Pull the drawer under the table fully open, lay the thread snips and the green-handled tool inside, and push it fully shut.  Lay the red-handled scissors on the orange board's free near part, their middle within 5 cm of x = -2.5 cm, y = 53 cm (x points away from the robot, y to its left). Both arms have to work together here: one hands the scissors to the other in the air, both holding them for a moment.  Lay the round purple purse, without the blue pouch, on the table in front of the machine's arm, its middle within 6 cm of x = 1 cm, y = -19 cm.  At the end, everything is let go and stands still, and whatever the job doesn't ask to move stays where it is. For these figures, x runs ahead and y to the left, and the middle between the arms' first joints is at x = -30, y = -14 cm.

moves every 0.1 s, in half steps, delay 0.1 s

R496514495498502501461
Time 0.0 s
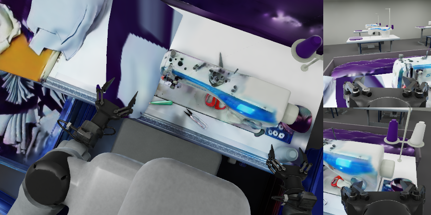C580 R602778267511559580599498488090e559710123 L474774317550525583585503448090e395724183

R490530488496504501461
R479558479493506504470
R475578470489508505489
R469594463487510506500
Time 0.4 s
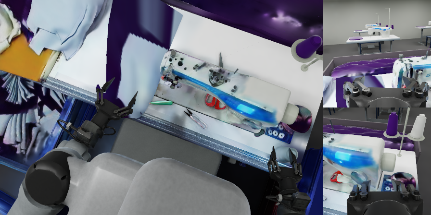C580 R599788263513563576599498484051e558711123 L474774317550525583585503448090e395724183

R464598462487512506500
R462602461485512506500
R463600463485512506500
R463600465488512508500
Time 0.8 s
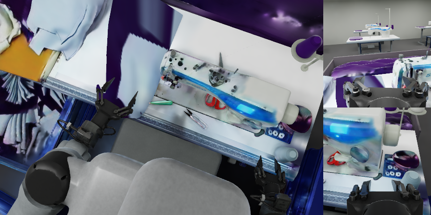C580 R593808255518571568597499476051e555714124 L474774317550525583585503448090e395724183

R463602465488512508500
R464602462487510506500
R464600462487510506500
R467596466487512506500
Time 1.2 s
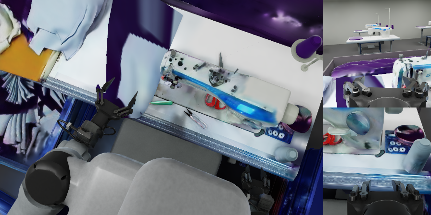C580 R587828248520578560595500469051e551721126 L474774317550525583585503448090e395724183

R469590469487512506500
R475568478491508505500
R481548485495504504500
R492524494e505508505
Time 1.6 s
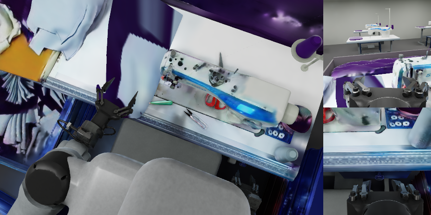C580 R582842242521582553593500463051e547727128 L474774317550525583585503448090e395724183

R498508499
hold
hold
hold
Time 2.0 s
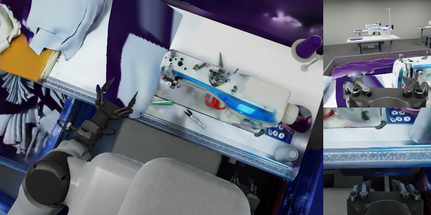C580 R581843243520582553593501463051e548730129 L474774317550525583585503448090e395724183

hold
R503514512
R506526523
R513542538
R517550547
R516546543
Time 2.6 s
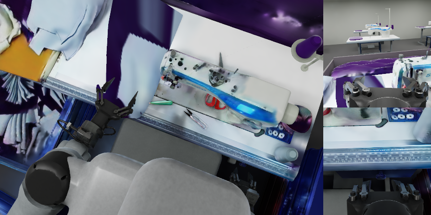C580 R583850248520582553593501463051e549735133 L474774317550525583585503448090e395724183

R514538534
R507522517499500498460
R502508506499500498460
R498500501500500500460
